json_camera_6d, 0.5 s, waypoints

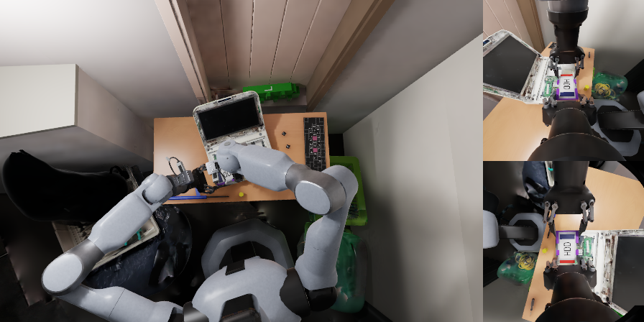R -23 39 1290, 2 17 99, -34 -93 16, 60. L -94 63 1284, 63 -9 77, 34 93 -17, 71. Camera 1363, 0 -14 -99
{"right": {"position": [-0.023, 0.039, 1.290], "rotation": [-0.939, 0.341, -0.041, -0.343, -0.925, 0.163], "gripper": 0.060}, "left": {"position": [-0.094, 0.063, 1.284], "rotation": [0.700, -0.367, -0.613, 0.336, 0.926, -0.171], "gripper": 0.071}}

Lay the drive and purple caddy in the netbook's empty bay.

{"right": {"position": [-0.023, 0.039, 1.290], "rotation": [-0.940, 0.339, -0.041, -0.341, -0.926, 0.163], "gripper": 0.019}, "left": {"position": [-0.094, 0.063, 1.284], "rotation": [0.700, -0.367, -0.613, 0.336, 0.926, -0.171], "gripper": 0.086}}
